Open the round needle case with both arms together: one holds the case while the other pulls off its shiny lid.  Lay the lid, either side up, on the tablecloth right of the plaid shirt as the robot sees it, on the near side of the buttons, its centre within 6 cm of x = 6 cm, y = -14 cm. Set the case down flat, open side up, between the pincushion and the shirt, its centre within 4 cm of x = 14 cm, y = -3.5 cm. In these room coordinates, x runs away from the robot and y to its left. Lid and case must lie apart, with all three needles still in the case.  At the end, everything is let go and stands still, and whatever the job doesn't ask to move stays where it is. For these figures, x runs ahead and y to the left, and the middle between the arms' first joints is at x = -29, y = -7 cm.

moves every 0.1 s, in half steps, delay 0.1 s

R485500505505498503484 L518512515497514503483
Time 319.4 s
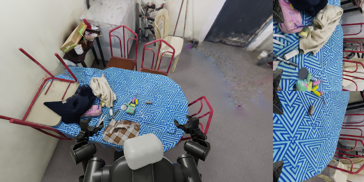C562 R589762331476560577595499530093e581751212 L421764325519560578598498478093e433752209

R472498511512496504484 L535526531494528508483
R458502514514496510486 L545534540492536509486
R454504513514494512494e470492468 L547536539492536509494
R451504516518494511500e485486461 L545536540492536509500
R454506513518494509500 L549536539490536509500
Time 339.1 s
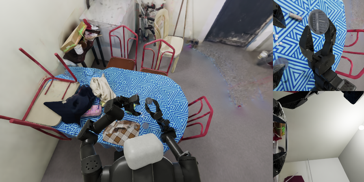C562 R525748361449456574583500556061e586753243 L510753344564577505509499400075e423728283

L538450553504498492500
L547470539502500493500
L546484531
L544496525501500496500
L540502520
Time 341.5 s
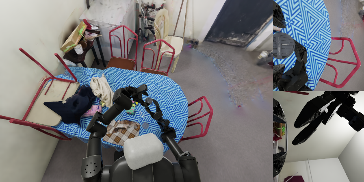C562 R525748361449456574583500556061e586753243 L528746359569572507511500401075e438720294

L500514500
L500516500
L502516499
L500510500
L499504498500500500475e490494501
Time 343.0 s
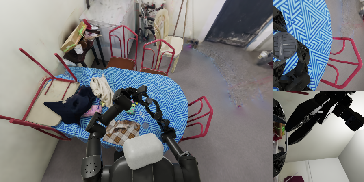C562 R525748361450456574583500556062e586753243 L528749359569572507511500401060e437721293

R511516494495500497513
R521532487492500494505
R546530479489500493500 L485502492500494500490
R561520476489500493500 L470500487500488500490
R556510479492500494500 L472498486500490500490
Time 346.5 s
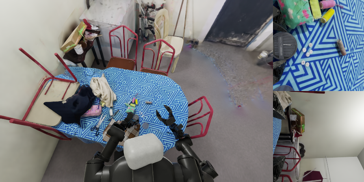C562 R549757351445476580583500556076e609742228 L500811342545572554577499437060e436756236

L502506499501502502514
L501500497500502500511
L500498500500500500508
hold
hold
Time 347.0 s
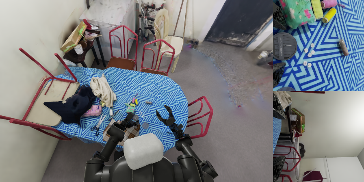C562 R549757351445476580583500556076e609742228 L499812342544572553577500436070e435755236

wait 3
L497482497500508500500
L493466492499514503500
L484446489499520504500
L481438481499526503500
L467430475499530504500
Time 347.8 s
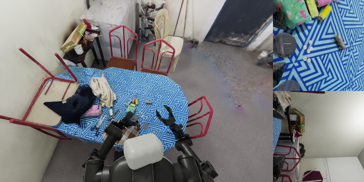C562 R549757351445476580583500556076e609742228 L498805339549573547569499428070e428753240

L459426471499532504500
L465434478499528504500
L468450485499522504500
L482472491501512502500
L491492499
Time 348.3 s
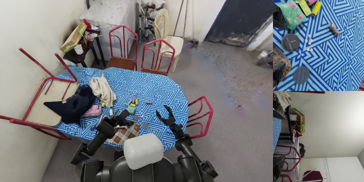C562 R549757351445476580583500556076e609742228 L490789333557575533551500414070e412744246

hold
L499502496
L499502496
hold
hold
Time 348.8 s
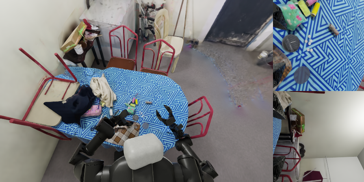C562 R549757351445476580583500556076e609742228 L490789333557575533550500414070e411744246

hold
hold
hold
hold
hold
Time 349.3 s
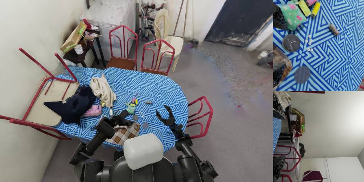C562 R549757351445476580583500556076e609742228 L490789333557575533550500414070e411744246

hold
hold
hold
hold
hold
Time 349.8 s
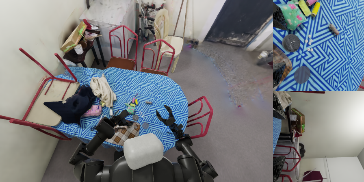C562 R549757351445476580583500556076e609742228 L490789333557575533550500414070e411744246

done
